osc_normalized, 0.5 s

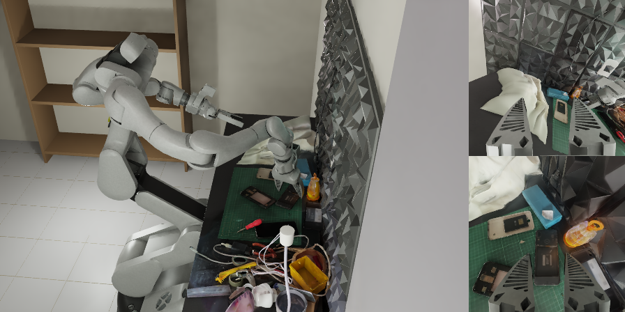R 583 -19 38, 15 34 -93, 92 -39 1, 84. L 356 252 183, 93 -1 -37, 12 -93 34, 119. Camera 525 -1549 1244, -9 82 -56, 99 11 0

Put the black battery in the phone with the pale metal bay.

[0.011, 0.059, -0.065, 0.000, 0.000, 0.000, -0.40, 0.000, 0.000, 0.000, 0.000, 0.000, 0.000, -0.98]
